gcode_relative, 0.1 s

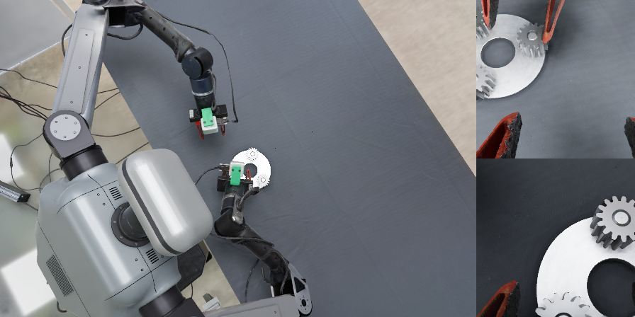R 290 9 71, 44 54 -72, 79 -61 2, 57. L 285 143 138, -25 -66 -71, -93 36 -1, 56. Camera 246 -61 1231, 6 9 -99, 86 -52 0

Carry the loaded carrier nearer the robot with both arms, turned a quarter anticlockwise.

T1 G91 G1 X-0.9 Y0.3 Z0.0 A0.1 B0.2 C0.0 S57.9
T2 G91 G1 X0.0 Y0.0 Z0.0 A0.0 B0.0 C0.0 S56.3
